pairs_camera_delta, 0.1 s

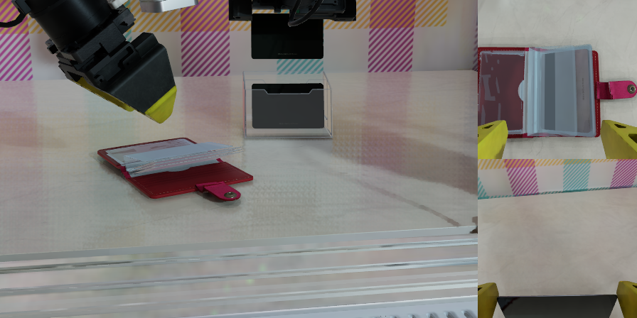R 57 -176 748, -2 10 99, 100 -1 2, 84. L -87 -50 580, 50 71 49, 52 21 -83, 66. Camera 197, 0 -95 -30

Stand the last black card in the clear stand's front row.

R: position x=-2 y=+33 z=+2 rotation rx=-2.4 ry=-0.4 rz=-0.6 grip=-5 | L: grip=+1
